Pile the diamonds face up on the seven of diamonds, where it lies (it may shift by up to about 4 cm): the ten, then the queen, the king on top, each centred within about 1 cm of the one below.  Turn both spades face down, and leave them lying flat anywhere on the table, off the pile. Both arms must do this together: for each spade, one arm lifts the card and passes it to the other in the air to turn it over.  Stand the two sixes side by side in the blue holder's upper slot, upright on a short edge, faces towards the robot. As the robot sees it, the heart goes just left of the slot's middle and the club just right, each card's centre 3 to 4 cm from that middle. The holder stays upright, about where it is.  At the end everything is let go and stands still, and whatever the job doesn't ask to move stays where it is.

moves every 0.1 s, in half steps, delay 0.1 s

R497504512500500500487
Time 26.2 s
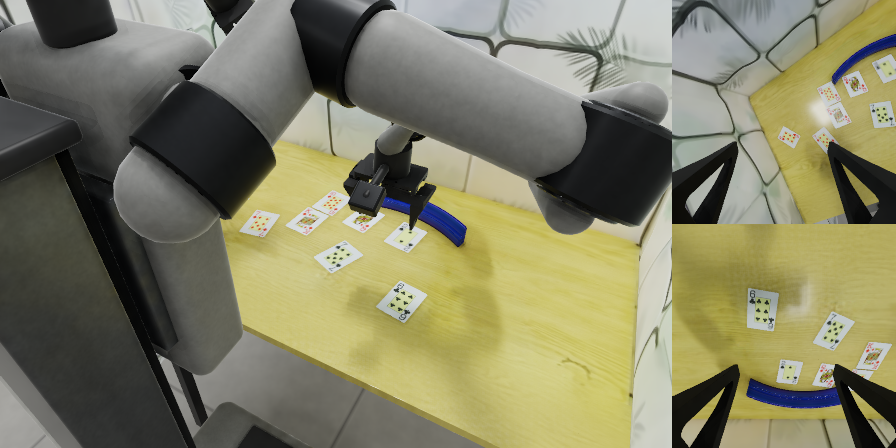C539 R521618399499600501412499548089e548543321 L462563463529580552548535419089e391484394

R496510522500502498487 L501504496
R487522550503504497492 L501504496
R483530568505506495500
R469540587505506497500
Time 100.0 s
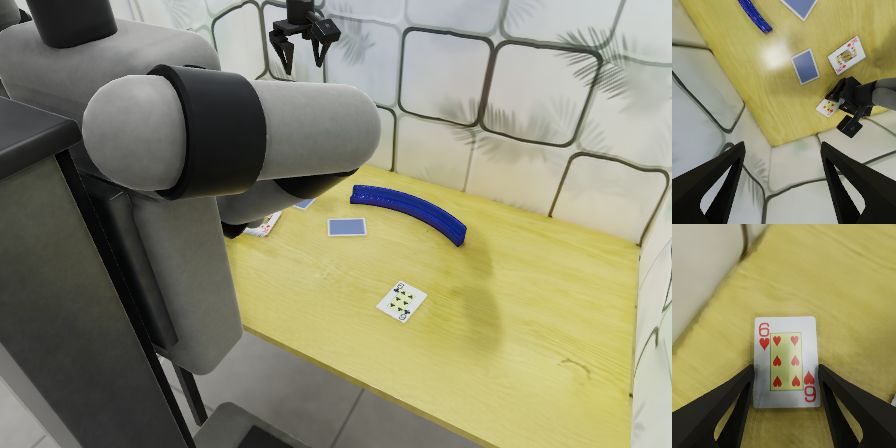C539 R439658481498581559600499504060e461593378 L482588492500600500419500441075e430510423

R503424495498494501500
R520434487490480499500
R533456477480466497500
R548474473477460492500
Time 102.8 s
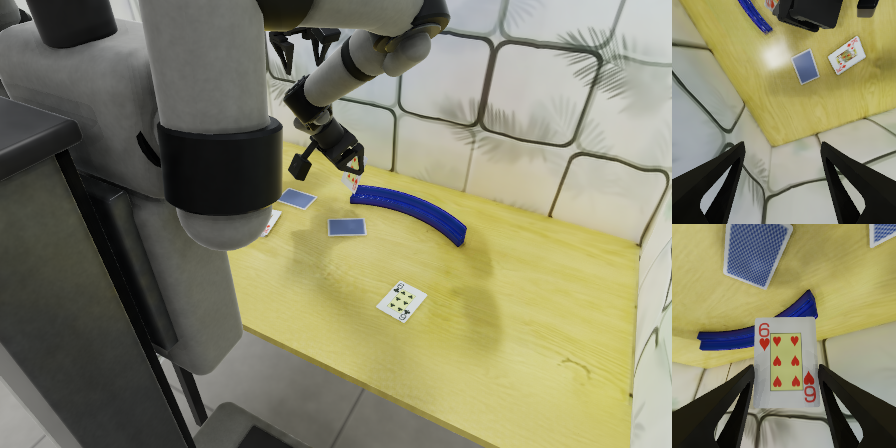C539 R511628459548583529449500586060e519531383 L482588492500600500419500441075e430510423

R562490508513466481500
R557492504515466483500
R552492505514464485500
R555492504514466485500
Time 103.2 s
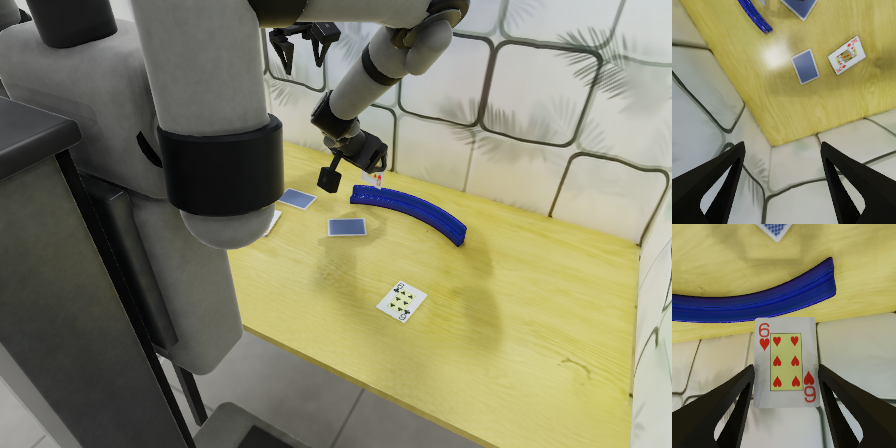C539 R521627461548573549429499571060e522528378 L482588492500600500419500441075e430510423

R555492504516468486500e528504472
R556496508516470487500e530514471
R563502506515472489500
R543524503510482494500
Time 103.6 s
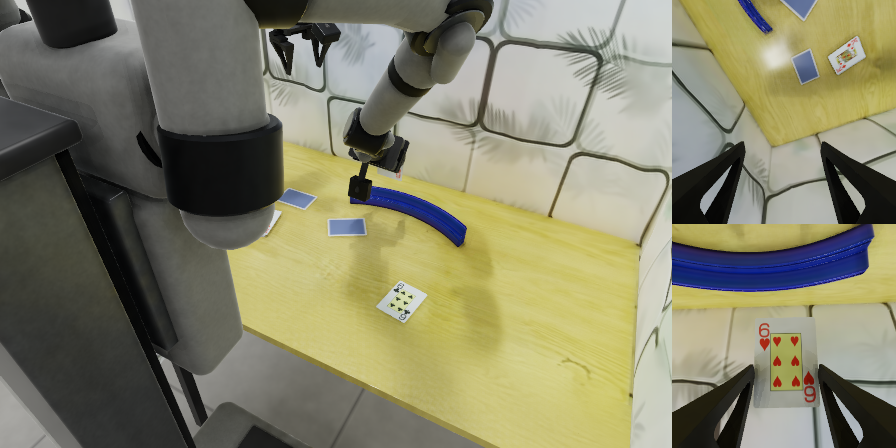C539 R530625463540562568414499552060e526528374 L482588492500600500419500441075e430510423

R526538505503492497500
R510534502
R495522503e507524498
R495512503e510518494
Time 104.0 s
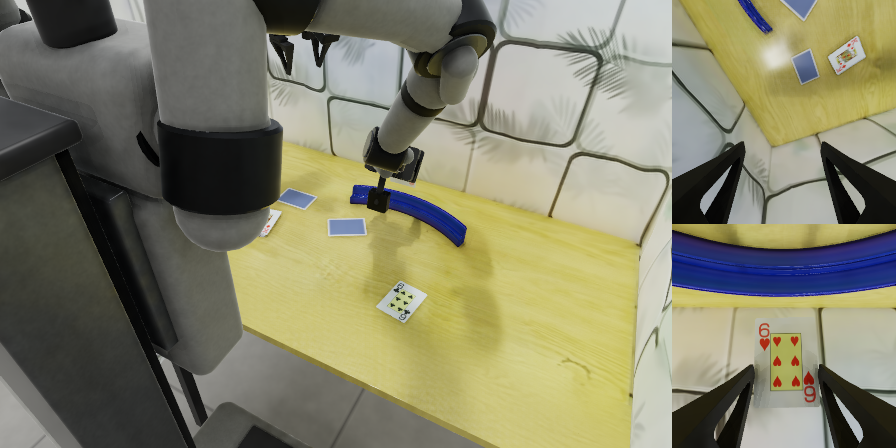C539 R536630463538559571412500547060e528534373 L482588492500600500419500441075e430510423

R500510500
R510510494
R507506496
R508500500
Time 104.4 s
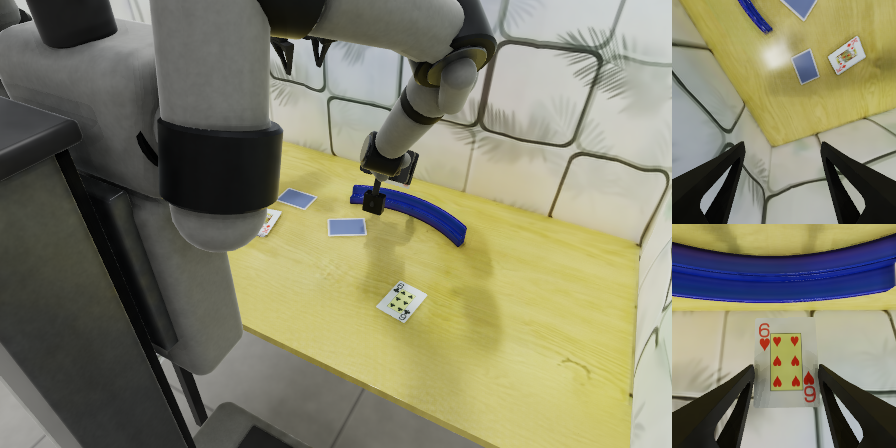C539 R534632464536559572411499546060e529536373 L482588492500600500419500441075e430510423

R506500500
R506500500
R506500500
R504500499
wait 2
R504502501
R508504502
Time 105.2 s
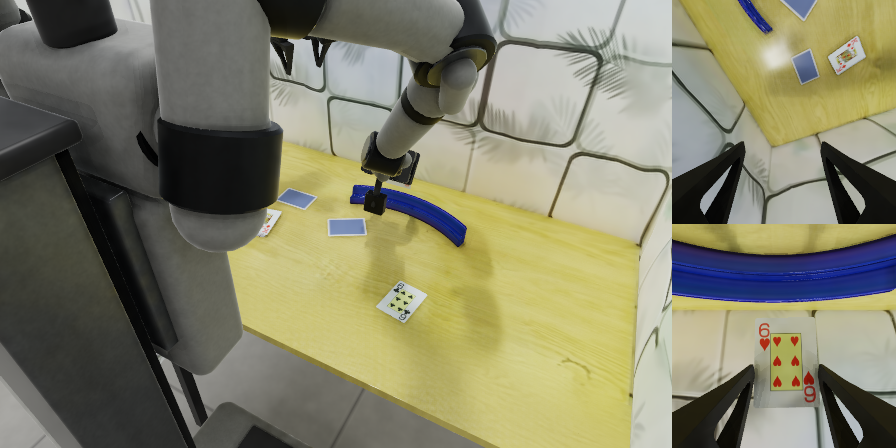C539 R535632464537559572411499546060e529536373 L482588492500600500419500441075e430510423

R508508502
R504508501
R501506504
R499504506
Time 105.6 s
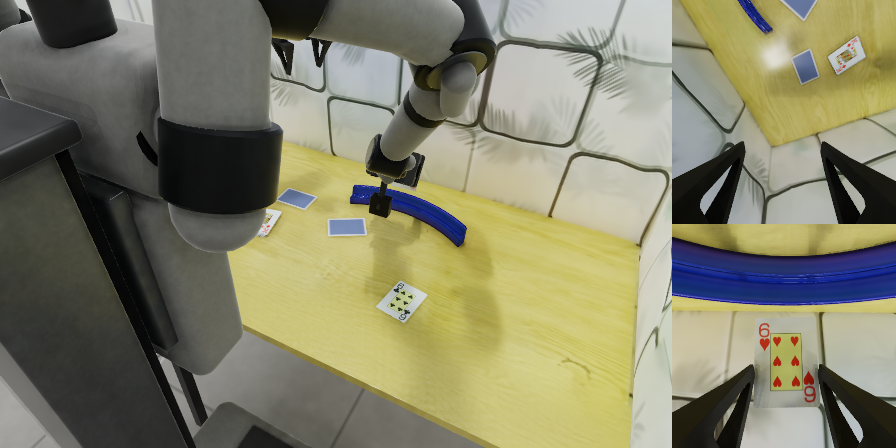C539 R538633463538559571412501547060e529537373 L482588492500600500419500441075e430510423

R497506503
R495508503
R495506503
R493502504
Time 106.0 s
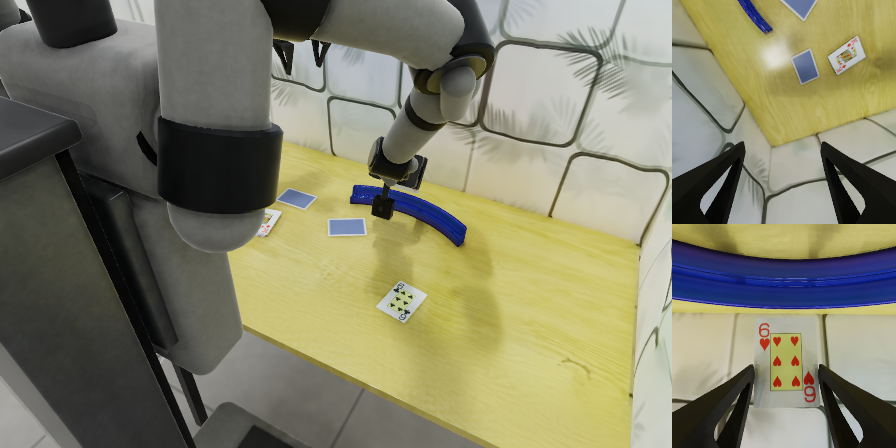C539 R539635463539559571412501548060e529538373 L482588492500600500419500441075e430510423

R490498506
R490498506
R490498506
R490498506
R493498504
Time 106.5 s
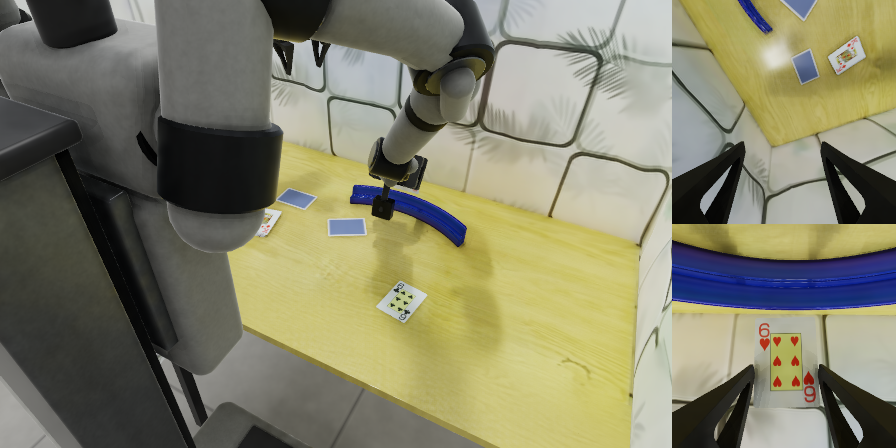C539 R539635463539559571412501547060e529539373 L482588492500600500419500441075e430510423

R496500501
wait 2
R497502503
R495504505
R494506507
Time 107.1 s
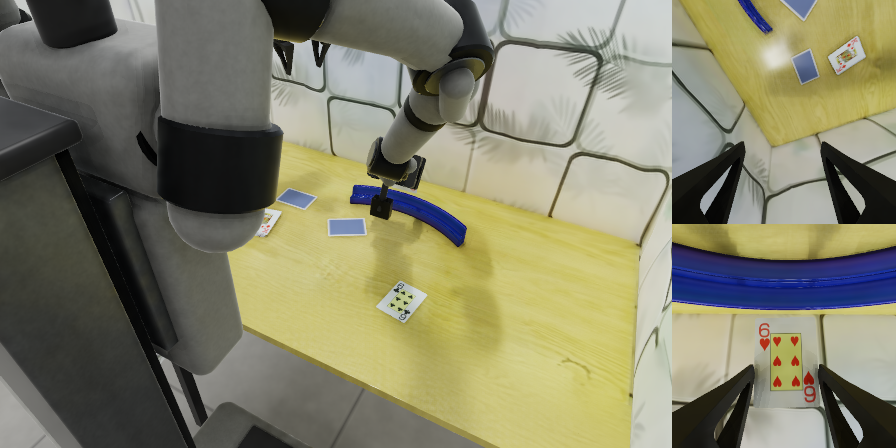C539 R538635464538559571412500547060e529539373 L482588492500600500419500441075e430510423

R499504506
R503502505
R504500501
hold
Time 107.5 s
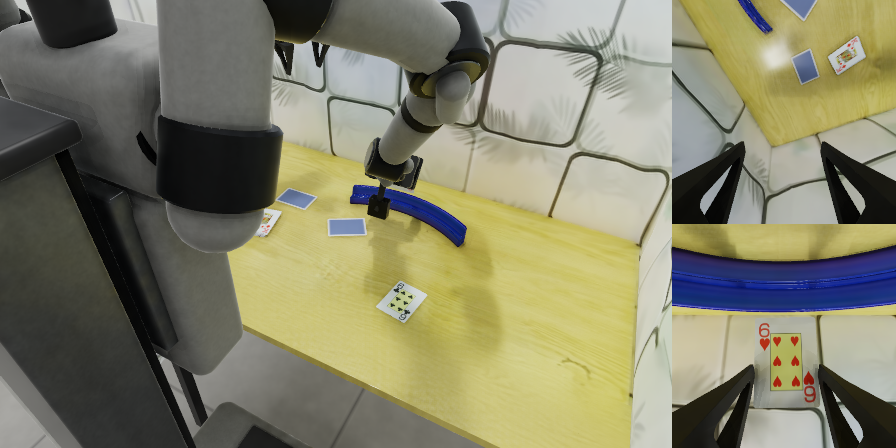C539 R537636465538559572412500547060e528540374 L482588492500600500419500441075e430510423

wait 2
R501502496507500498500
R500504494512502495500
R496510491512502495500
R499516489505502497500
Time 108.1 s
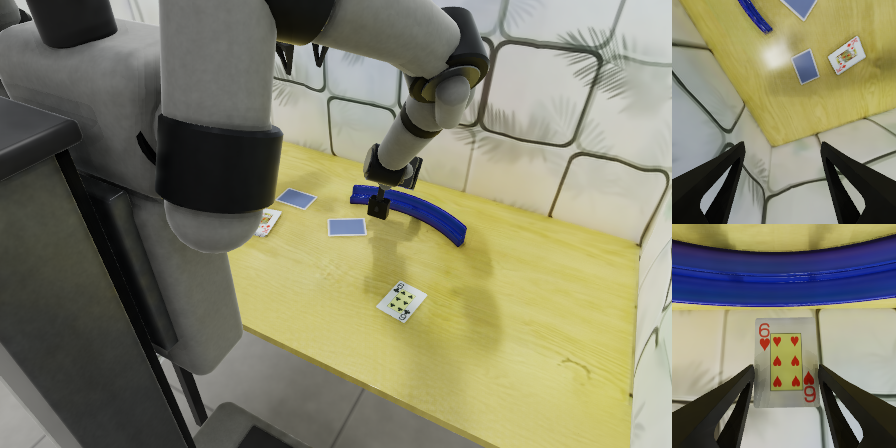C539 R537635465538554575411498546060e528541374 L482588492500600500419500441075e430510423

R497512495
R504506499
R506506500
R504508501
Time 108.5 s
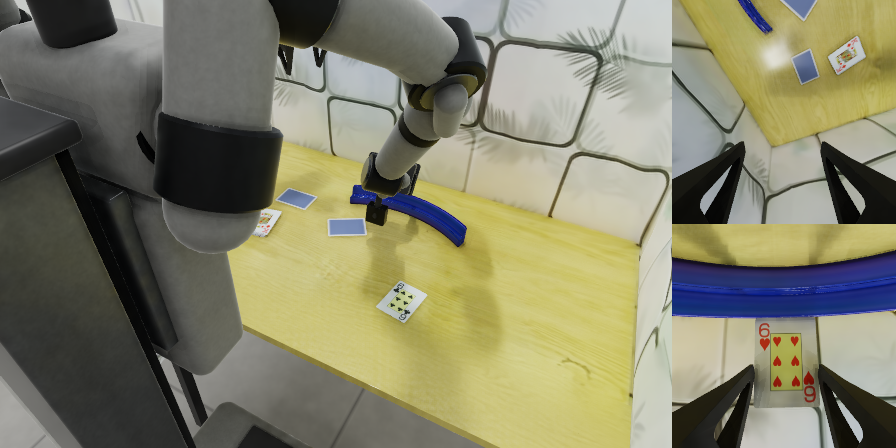C539 R536637464539553576412498547060e528544374 L482588492500600500419500441075e430510423

R501508502
R502508500e505514495
R502508500e506514493
R507506496
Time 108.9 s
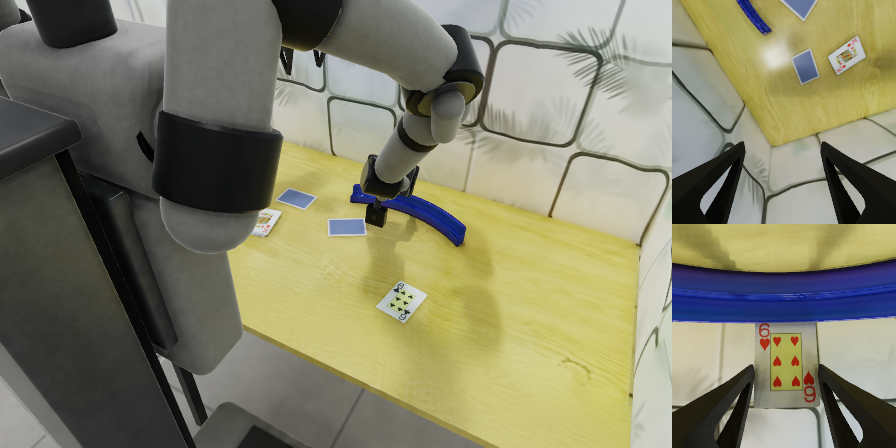C539 R535638466538552577411498546060e528546374 L482588492500600500419500441075e430510423

R516506487
R515502491
R507502496
R503502497
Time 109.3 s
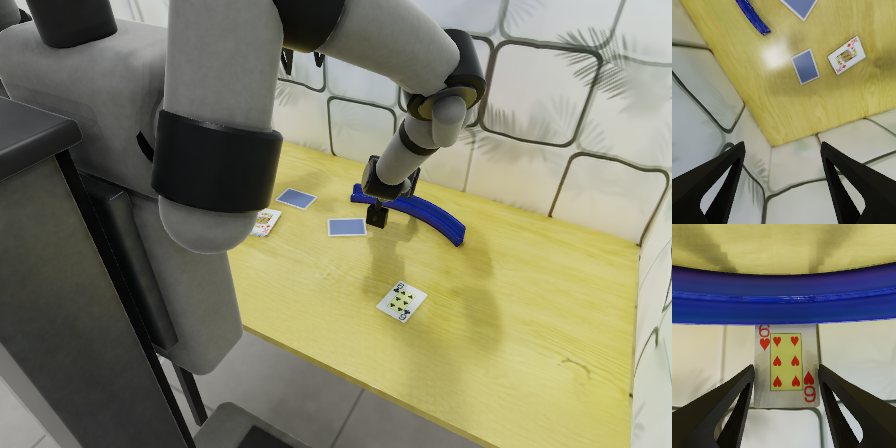C539 R536639465539552576411498546060e529546373 L482588492500600500419500441075e430510423

R503502497
R503502497
R503502497
hold
R505500497
R507500496
R505500497
hold
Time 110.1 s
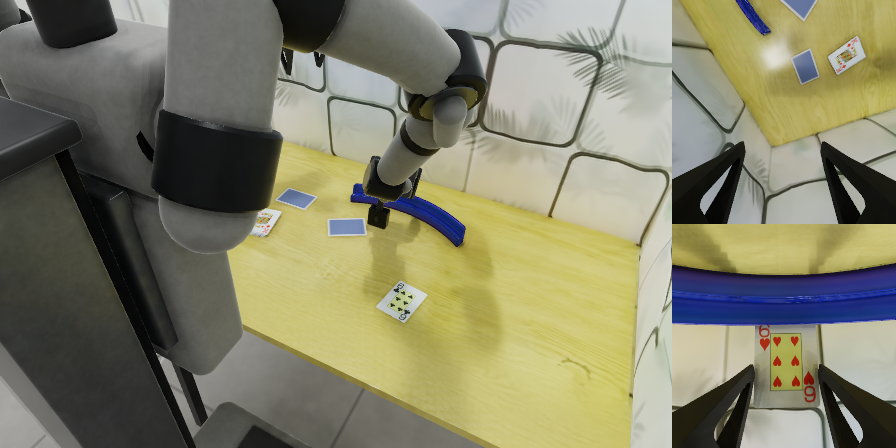C539 R537639464539552576412498547060e529546373 L482588492500600500419500441075e430510423

hold
hold
R498500500500500500517
R500500500500500500517
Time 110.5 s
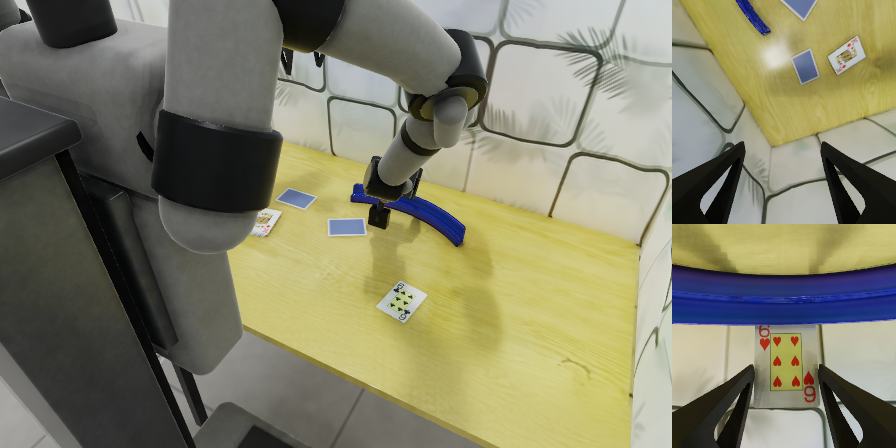C539 R538639464539552576412498547062e529546373 L482588492500600500419500441075e430510423

R498498500500500500512
R497498497
R493492488
R487490478
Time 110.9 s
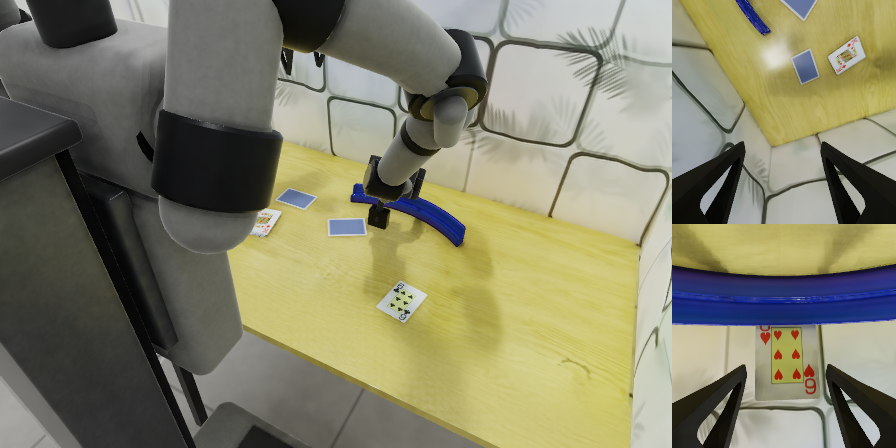C539 R537640464539553576412498547075e529546372 L482588492500600500419500441075e430510423

R479478460
R478462449
R477464451
R487466464e521476466
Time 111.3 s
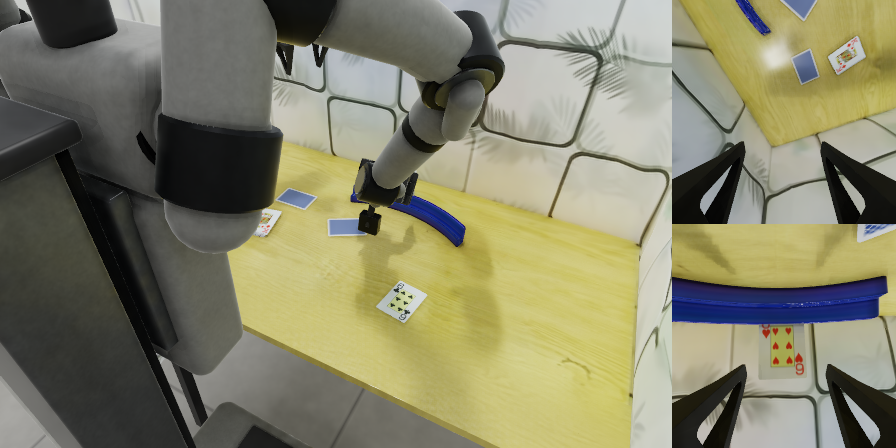C539 R531636455538554575411498546075e531541369 L482588492500600500419500441075e430510423

R496478483e517490473
R504492493
R507500496
hold
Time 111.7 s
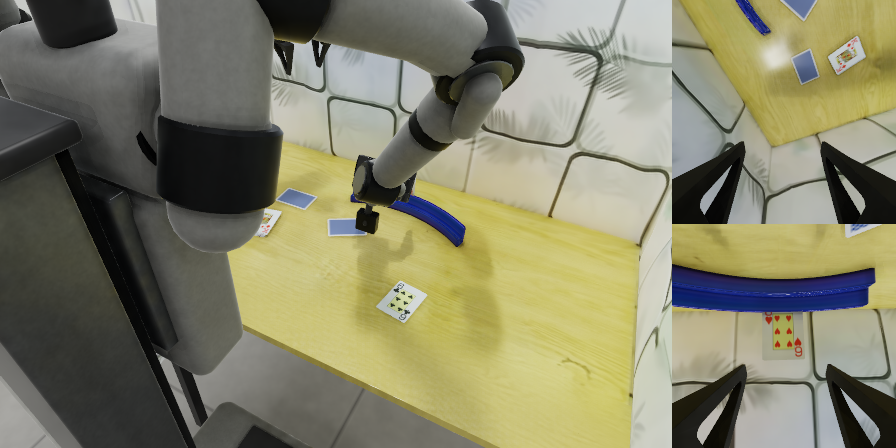C539 R530632452538552576411498546075e534538365 L482588492500600500419500441075e430510423

hold
R502504490493502502500
R501506480486502505500
R502510459474504514500
R505506450466504520500
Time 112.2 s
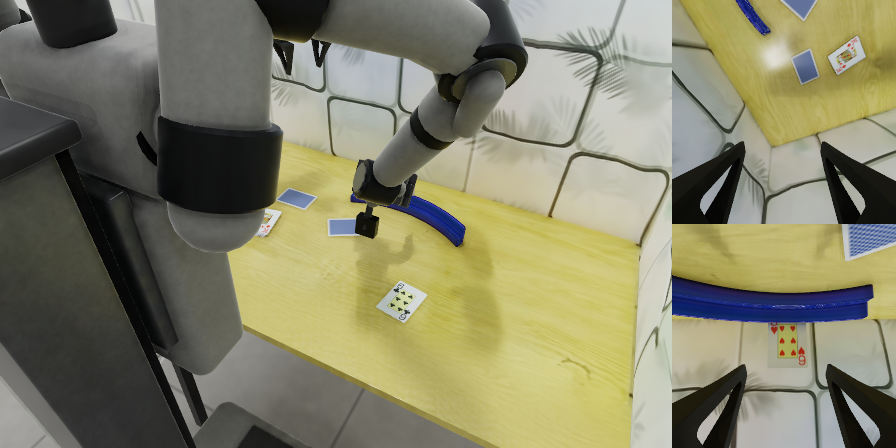C539 R530635448538560571412500547075e535536364 L482588492500600500419500441075e430510423

R506506436458506526500e518454455
R506508427451508531500e515460456
R506512419448508532500
R506514419450508533500
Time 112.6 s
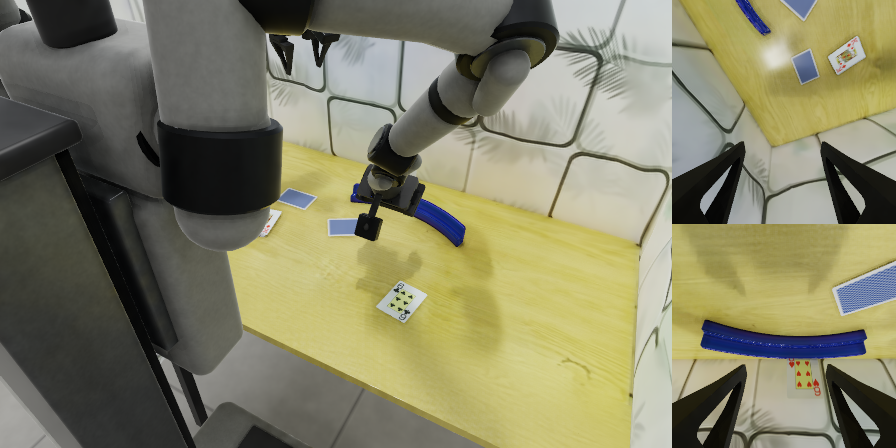C539 R530638433526586544414500550075e537528358 L482588492500600500419500441075e430510423

R505512423450510533500
R511510424450510533500
R507512423450508535500
R503516424452510535500
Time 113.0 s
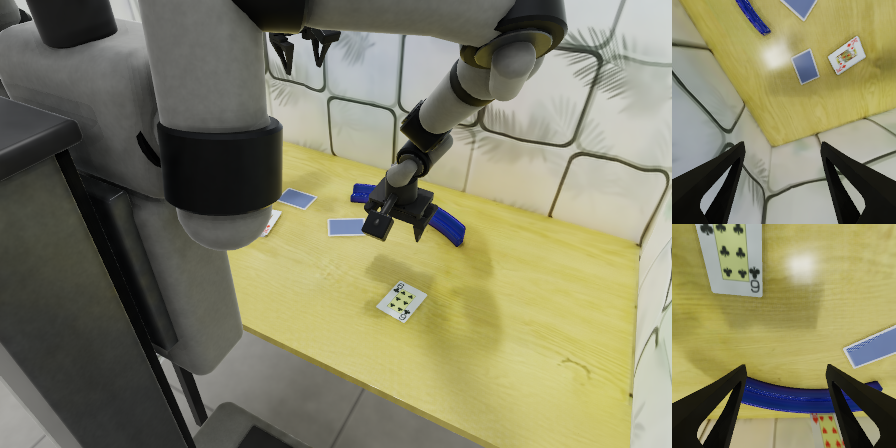C539 R532641416506600507416501555075e537527357 L482588492500600500419500441075e430510423

R495520422451510537500
R490522419449508539500
R496538429454506534500
R493556438461506531500e486604540
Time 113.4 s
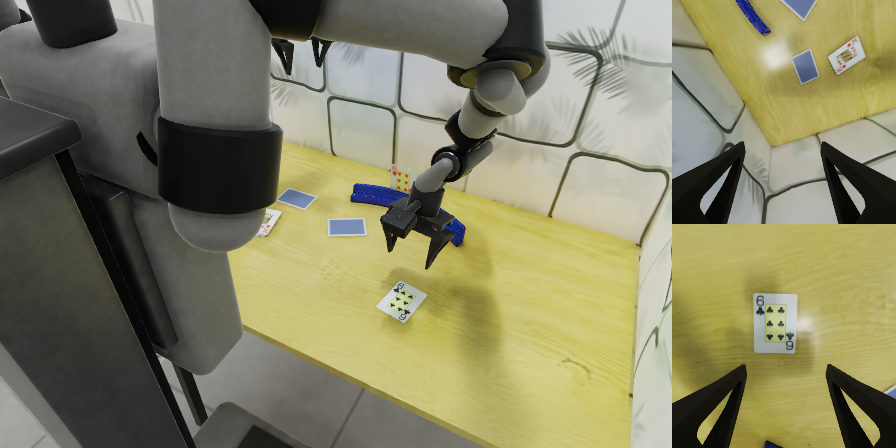C539 R533644399480594472420501560075e537535361 L482588492500600500419500441075e430510423

R485562463479504519500e487588528
R486562484492502506500
R490538498
R496518507
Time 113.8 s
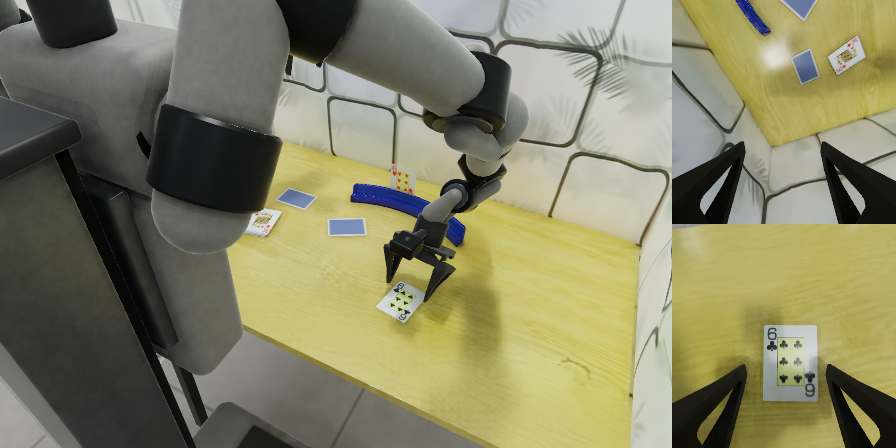C539 R532655391469586459421501561075e535549367 L482588492500600500419500441075e430510423

R500510508
R500510506
R497508503
R497504503
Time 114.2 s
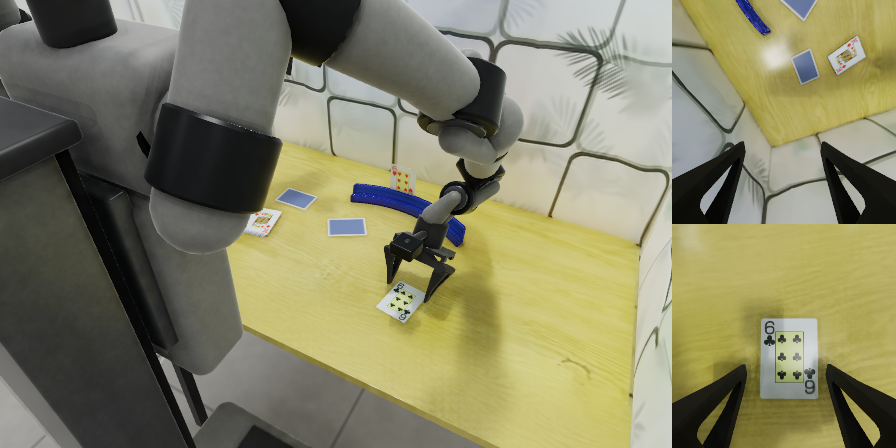C539 R532656392470586460421501561075e534551368 L482588492500600500419500441075e430510423

R499502506
R500500506
R499500506
hold
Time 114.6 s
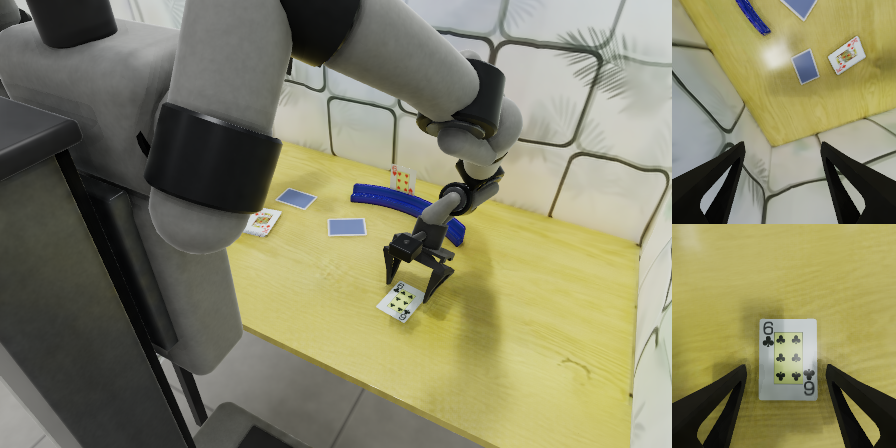C539 R532656393470586460421501562075e534551368 L482588492500600500419500441075e430510423

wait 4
R500504500
R500508500
R500512500
R500510498
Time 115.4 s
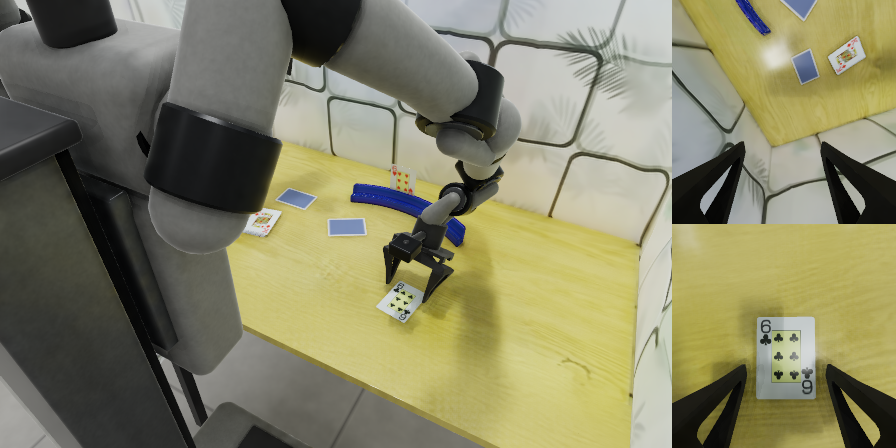C539 R532657393469587461421500562075e533552368 L482588492500600500419500441075e430510423

R499508498
R499508496
R499508496
R499508496
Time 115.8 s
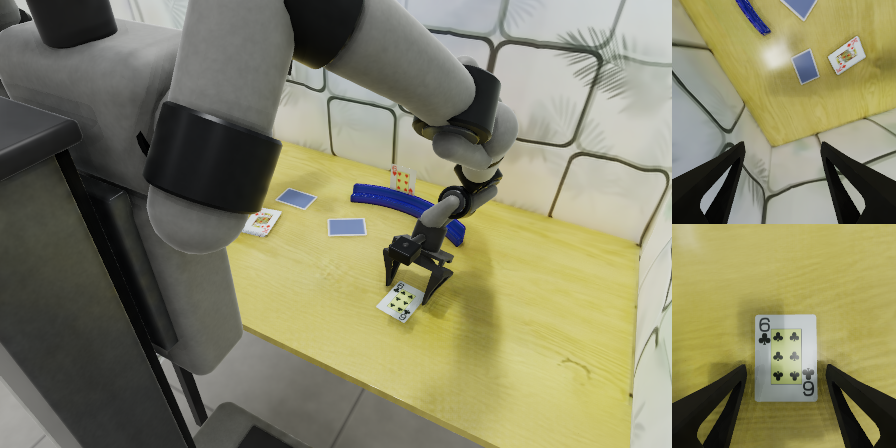C539 R532659393470587461422500562075e533553368 L482588492500600500419500441075e430510423

R500506498
R500504498
R499504498
R499504498
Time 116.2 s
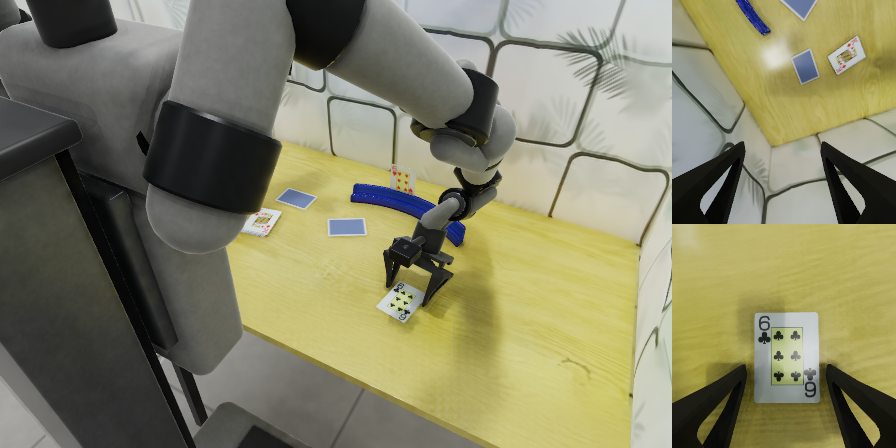C539 R532660393470587461422501562075e533554369 L482588492500600500419500441075e430510423

R499504498
R499504498
R499504496500498502478
R499504496500498502478
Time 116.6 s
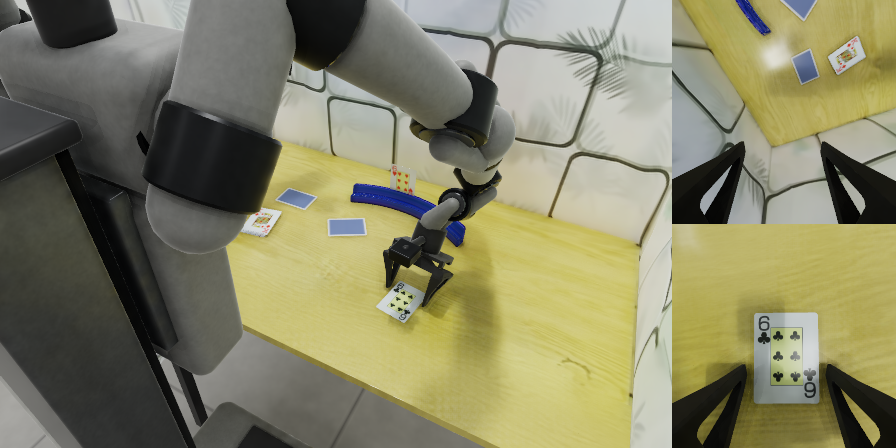C539 R532660393470587461421500562070e532554369 L482588492500600500419500441075e430510423

R497504497498500500487
R497502497498500500494
R496502499500500500494
R496502499500500502494
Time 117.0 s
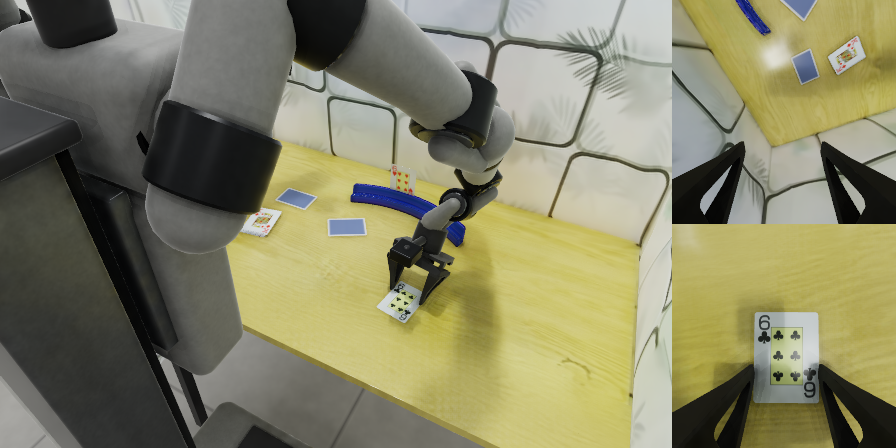C539 R532660393469587461421500562060e532555369 L482588492500600500419500441075e430510423

R500502498498500500504
R496502499
R496502499
R496502499
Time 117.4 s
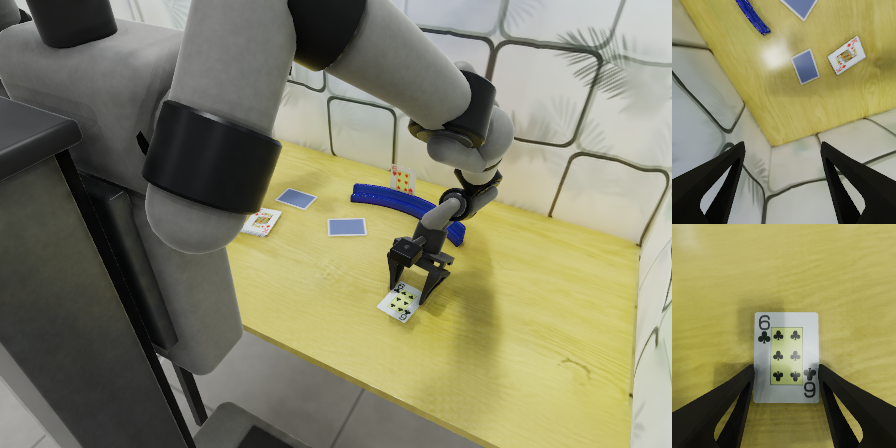C539 R532660393469587461421500562060e532555369 L482588492500600500419500441075e430510423

hold
R500496502
R503490505
R506476508
R514462510
R515434506
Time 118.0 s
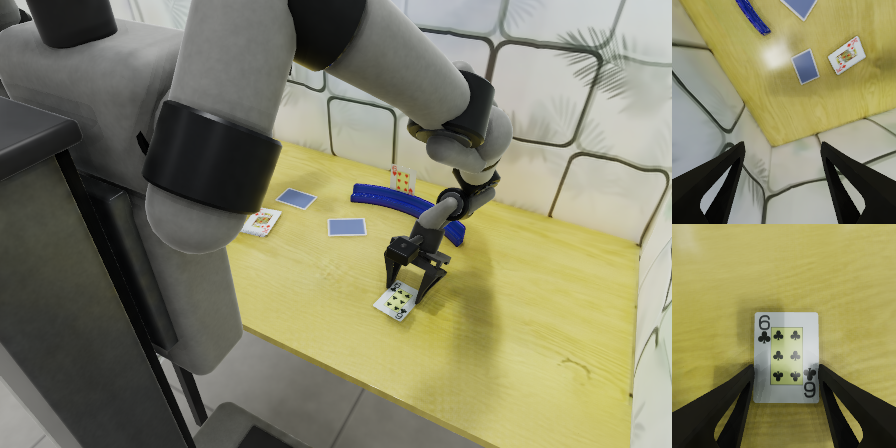C539 R531659394468586460422500562060e532553369 L482588492500600500419500441075e430510423

R514410510
R523416522513500489500
R530432535523502481500
R527454538526502480500
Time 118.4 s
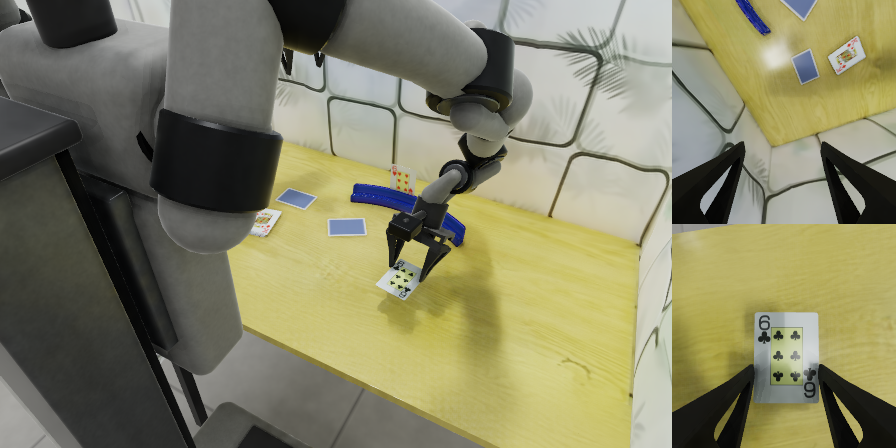C539 R532646397472589464421500561060e535542366 L482588492500600500419500441075e430510423

R525470539526502480500
R525480537524502479500
R522480535524502479500
R524478537526502478500
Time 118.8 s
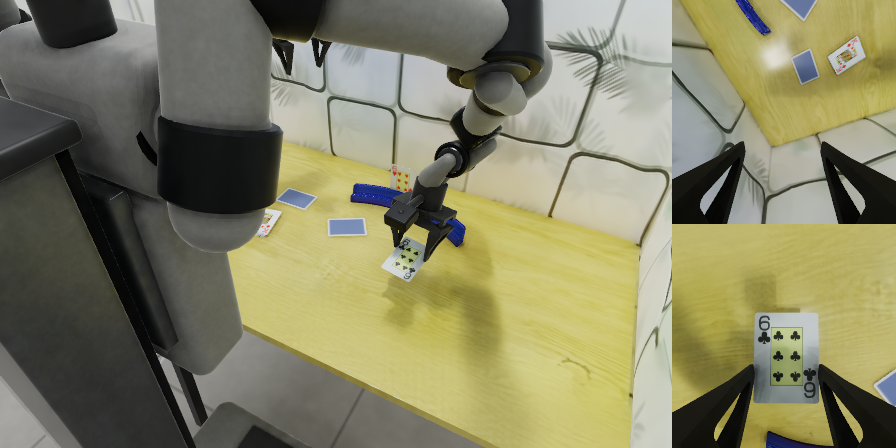C539 R535642405484597480422500563060e537533360 L482588492500600500419500441075e430510423

R523476539526500480500e508472467
R523478539524500479500e508478469
R524478541524502479500
R521480538524502479500
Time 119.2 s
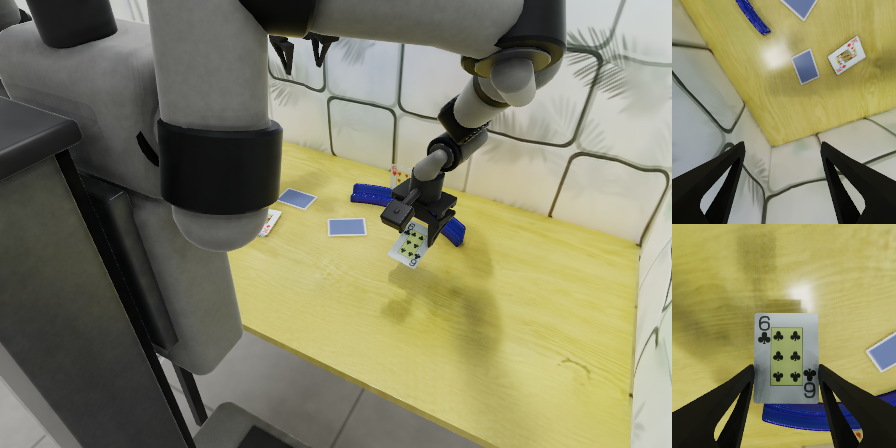C539 R538639413497600498423499564060e539528355 L482588492500600500419500441075e430510423

R523476539526502478500
R522478535524502477500
R520478536524500479500
R519478540524500479500
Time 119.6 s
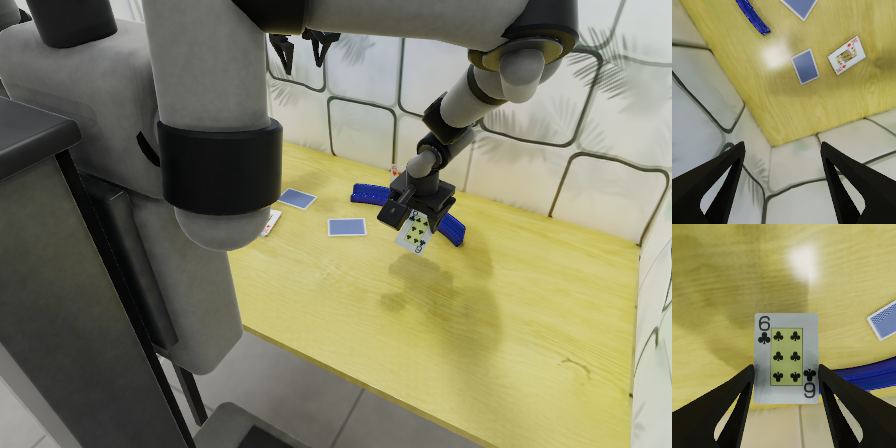C539 R541637421512598514425500566060e539526353 L482588492500600500419500441075e430510423

R519478540524502477500
R519480538524502477500
R517480537522500479500
R519480538522500479500
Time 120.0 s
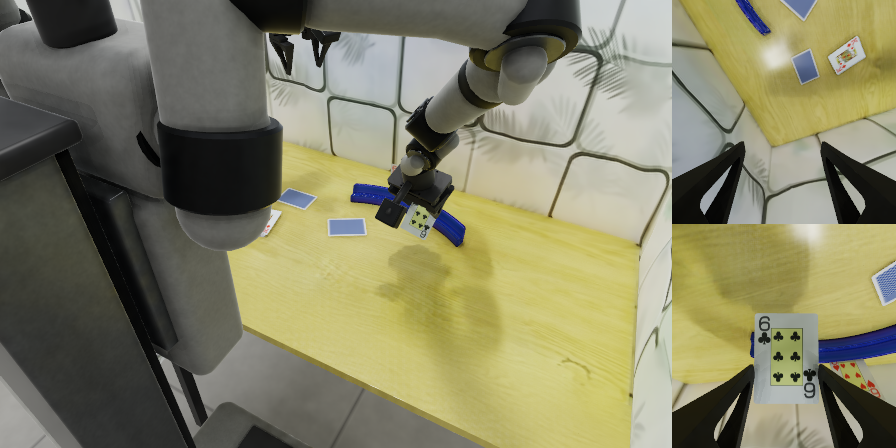C539 R544634429526591531426499567060e539525352 L482588492500600500419500441075e430510423

R517480537522500477500
R511482538522500477500
R507486537522500479500
R507486537521500481500
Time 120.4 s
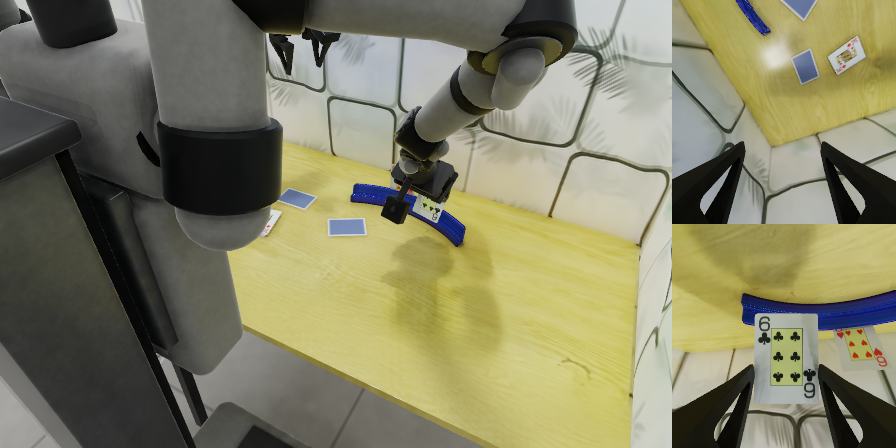C539 R549630437541579545427499568060e539527353 L482588492500600500419500441075e430510423

R511484538522500479500
R513484538521502476500e501530513
R517486537521502476500e500532515
R519488538522502479500
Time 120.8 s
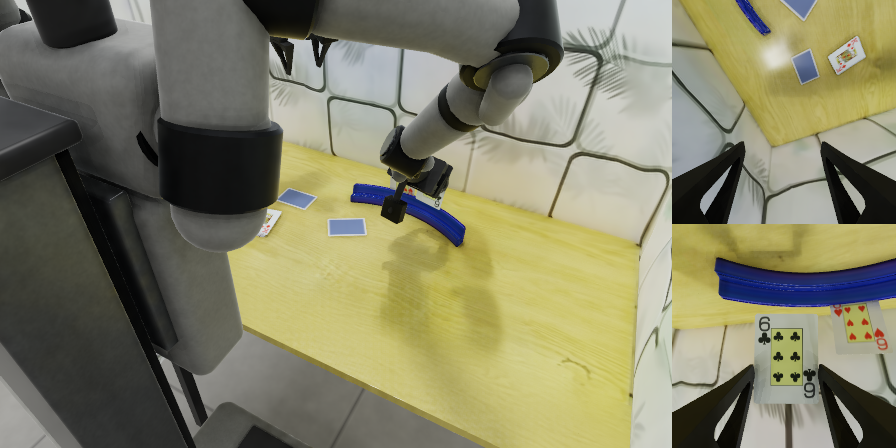C539 R550628444552565556427500569060e538532357 L482588492500600500419500441075e430510423

R518488542522502479500
R512510532512502485500
R507534522504500493500
R503528513
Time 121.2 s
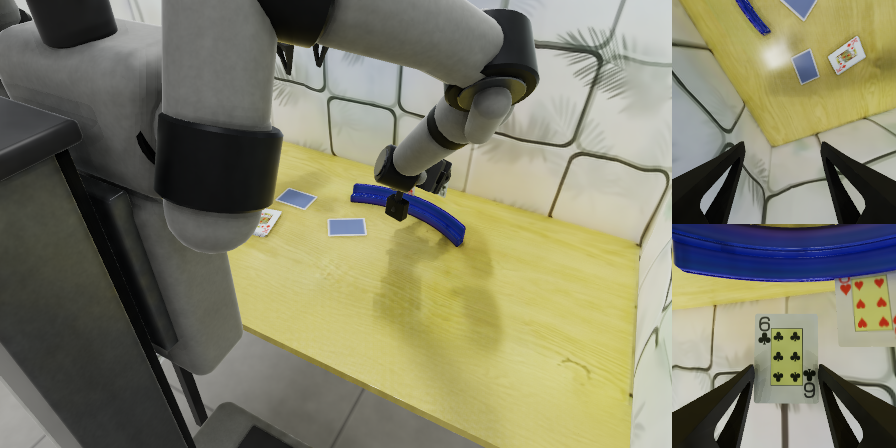C539 R553629451560551561429500570060e537539361 L482588492500600500419500441075e430510423

R502512509
R502500509
R508496510
R508492508
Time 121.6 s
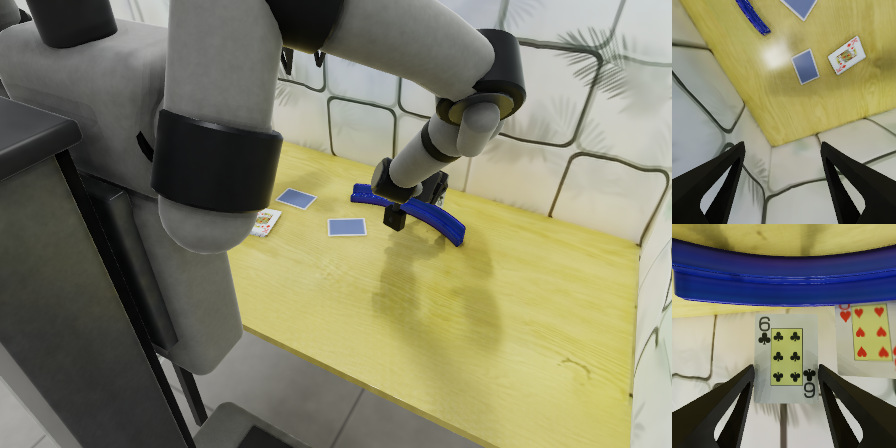C539 R552634451560552561429500570060e536544363 L482588492500600500419500441075e430510423

R504492507
R502490507
R504490507
R504490507
R504490507
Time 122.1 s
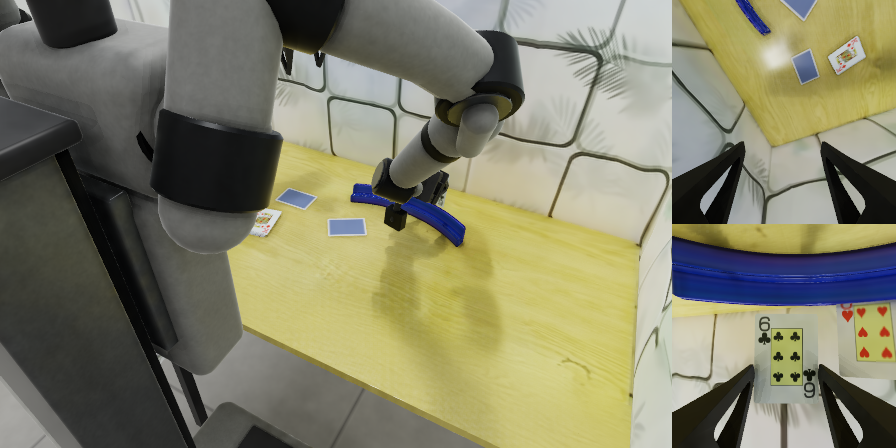C539 R553634452561551561429500571060e536544363 L482588492500600500419500441075e430510423

R505492505
R503494503
R502496500
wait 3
R497502503
R496502507
R498502508
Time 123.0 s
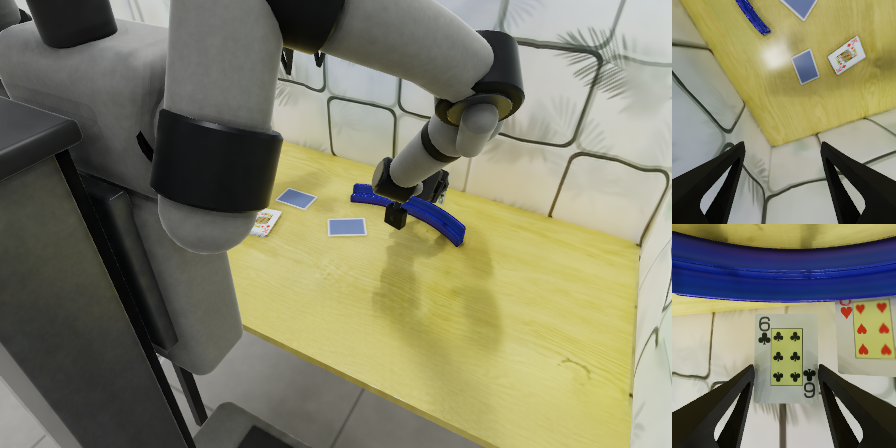C539 R553633453561551561429500570060e536544364 L482588492500600500419500441075e430510423

R496502509
R494504509
R497506505
R498506500
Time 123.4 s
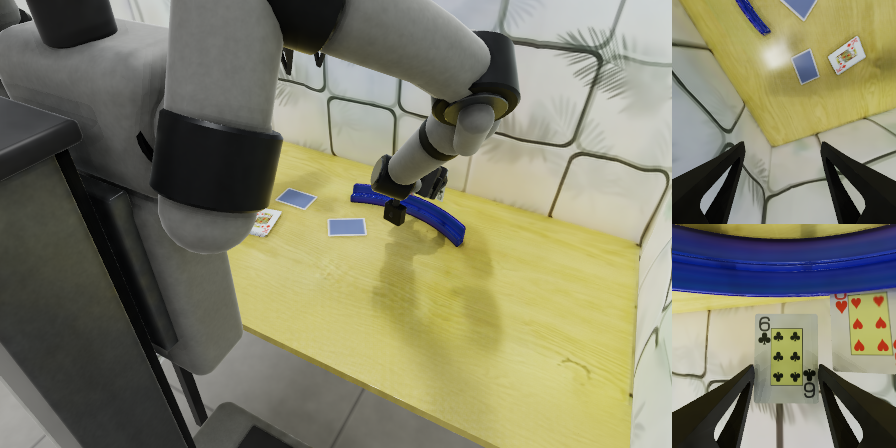C539 R552632455561550562429499570060e535544365 L482588492500600500419500441075e430510423

R500504498
R500504498
R500504498
R500504498
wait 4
R498506500
R497510497
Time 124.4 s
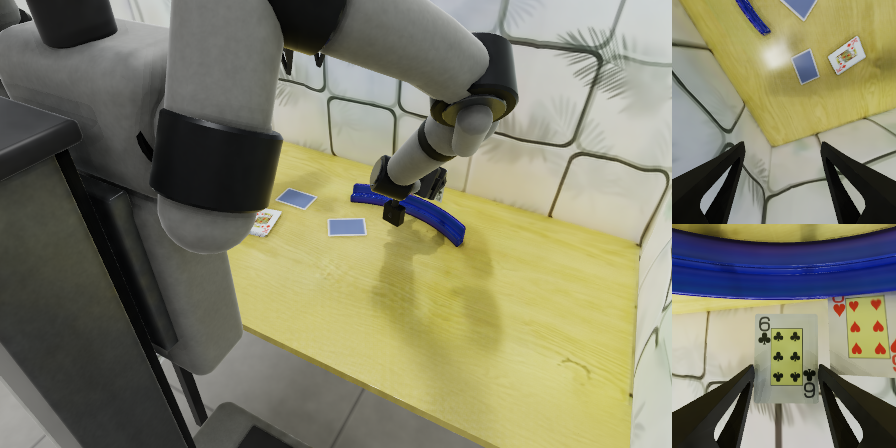C539 R552633455561550562429500570060e535545365 L482588492500600500419500441075e430510423

R495512497
R494510499
R496508499
R499508498
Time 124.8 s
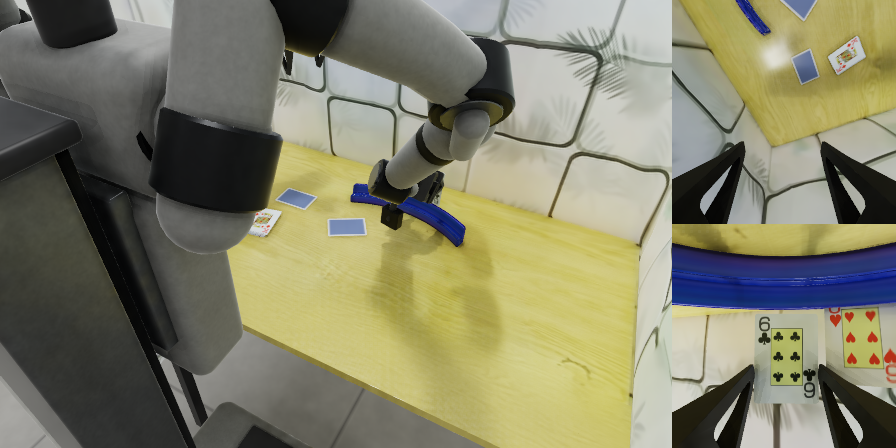C539 R551635455560551562428500570060e535546365 L482588492500600500419500441075e430510423

R500508498
R502506499
R502506500
R502510499
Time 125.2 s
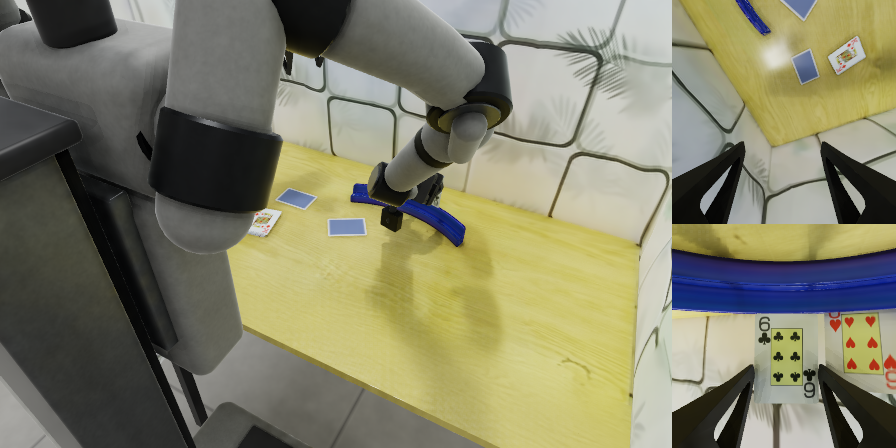C539 R551636455560550562428500570060e534547366 L482588492500600500419500441075e430510423

R500512498
R499512498
R500508502
R502504500
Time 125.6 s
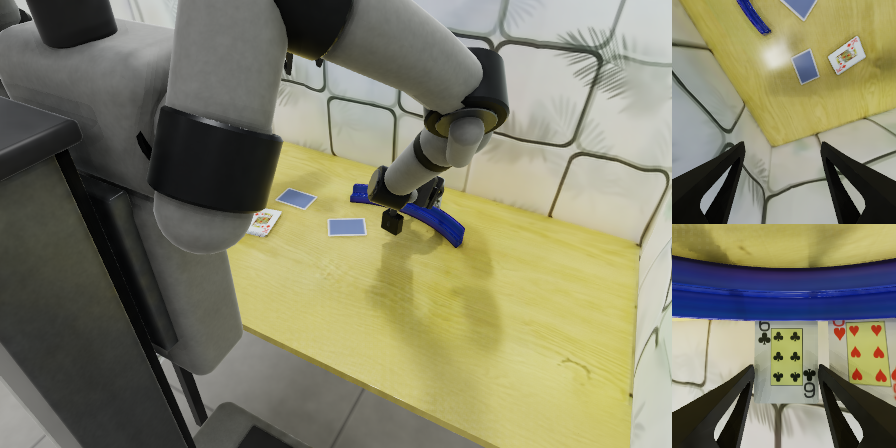C539 R551639454561551561429501570060e534549366 L482588492500600500419500441075e430510423

R505500497
R503498497
hold
hold
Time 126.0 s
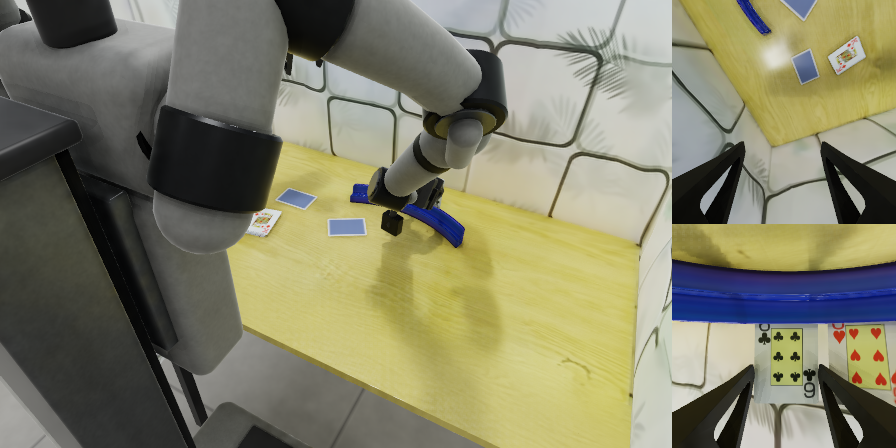C539 R551639454561551561429500570060e534549366 L482588492500600500419500441075e430510423

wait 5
R500500502
R497500503
R495500505
R494500507
R500500502
R503500497
R503500497
hold
hold
hold
hold
R497500503
R497500503
R497500505
R497500505
R498500501
